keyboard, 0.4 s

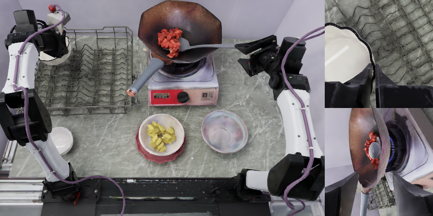R 293 651 580, -23 41 88, 38 87 -30, 53. L -337 749 659, 32 65 69, 90 3 -44, 6. Camera 956, 4 87 48, 100 -4 0

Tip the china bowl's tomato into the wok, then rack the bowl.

L> a20 f46 s5 j5 x6
